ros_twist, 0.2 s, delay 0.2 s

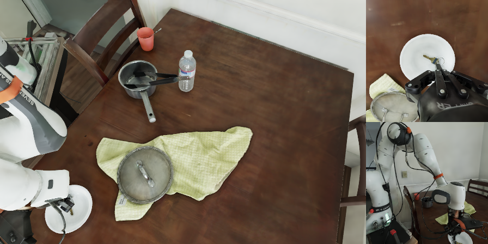R 254 -466 28, 0 0 -100, -79 61 0, 2. Camera 590 -560 705, 6 45 -89, 100 -7 3

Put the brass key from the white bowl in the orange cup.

twist: {linear: {x: -0.001, y: 0.003, z: 0.153}, angular: {x: 0.00, y: 0.00, z: 0.00}}
gripper: {position: 0.000}
